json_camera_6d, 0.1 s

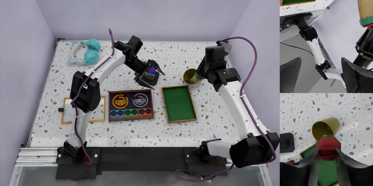R 299 -106 883, 23 -35 91, 90 43 -6, 30. L 81 -57 887, 77 53 35, 60 -79 -11, 76. Camera 964, 1 -48 -88
{"right": {"position": [0.299, -0.106, 0.883], "rotation": [0.373, -0.833, -0.409, 0.900, 0.432, -0.061], "gripper": 0.030}, "left": {"position": [0.081, -0.057, 0.887], "rotation": [-0.217, -0.293, 0.931, 0.598, -0.794, -0.110], "gripper": 0.076}}

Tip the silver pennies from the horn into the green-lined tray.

{"right": {"position": [0.275, -0.105, 0.854], "rotation": [0.337, -0.776, -0.534, 0.927, 0.374, 0.042], "gripper": 0.000}, "left": {"position": [0.095, -0.068, 0.881], "rotation": [-0.286, -0.232, 0.930, 0.557, -0.830, -0.036], "gripper": 0.078}}
